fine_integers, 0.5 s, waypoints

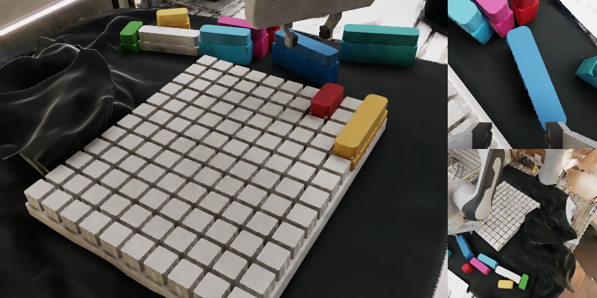R 684 -78 94, 2 2 -100, 78 -63 0, 45. Camera 73 -330 425, 62 44 -65, 53 -84 -6
68436,-7836,9436,-28208,-13472,-395,4533

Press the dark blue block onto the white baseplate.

71234,-6631,10158,-26489,-16982,-5,4594
